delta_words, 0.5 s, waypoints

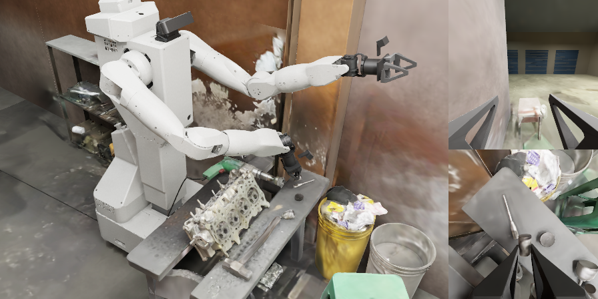R 330 1225 1567, 37 93 4, 20 -4 -98, 21. L 617 589 1340, 78 -21 -59, -60 0 -80, 89. Camera 1305, 0 56 83, 100 0 0

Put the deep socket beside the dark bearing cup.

R right 21 down 32 near 10 tipaway 1 cw 3 tipleft 1 close 21 L right 0 tipaway 0
